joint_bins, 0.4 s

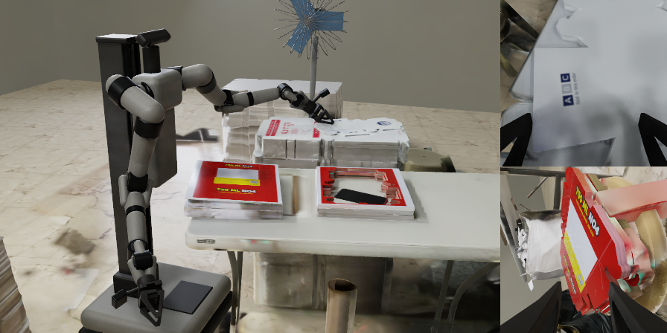R joints 25 -1 51 -87 99 10 -1, 276 -559 -189, 63 -68 -38, -27 26 -93, 40. L joints -7 52 30 -77 44 41 -14, 499 662 99, 79 30 -54, 38 -92 5, 90. Camera 947 -1660 726, -32 88 -34, 94 34 0

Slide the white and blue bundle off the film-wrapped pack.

128 128 128 128 128 128 128 112 126 130 127 132 128 126 127 254
